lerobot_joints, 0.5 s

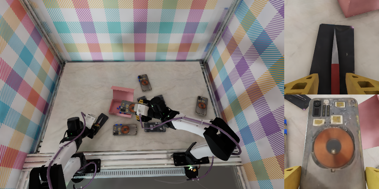R joints 40 81 37 9 -11 -40, 278 -27 124, 49 66 -57, 86 -25 45, 72. L joints 3 56 9 -2 23 25, 233 252 32, 61 -35 -71, -51 -86 0, 31. Camera -123 7 965, 51 -6 -86, -8 -100 2
{"right_j1.pos": 40.5, "right_j2.pos": 81.0, "right_j3.pos": 36.8, "right_j4.pos": 9.5, "right_j5.pos": -10.7, "right_j6.pos": -39.7, "right_grip.pos": 78, "left_j1.pos": 2.8, "left_j2.pos": 56.0, "left_j3.pos": 8.6, "left_j4.pos": -2.0, "left_j5.pos": 22.6, "left_j6.pos": 25.1, "left_grip.pos": 34}

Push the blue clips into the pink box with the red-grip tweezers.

{"right_j1.pos": 38.1, "right_j2.pos": 66.9, "right_j3.pos": 27.8, "right_j4.pos": 2.1, "right_j5.pos": -1.8, "right_j6.pos": -25.6, "right_grip.pos": 59, "left_j1.pos": 8.8, "left_j2.pos": 46.8, "left_j3.pos": 15.0, "left_j4.pos": -22.5, "left_j5.pos": 28.4, "left_j6.pos": 32.9, "left_grip.pos": 34}
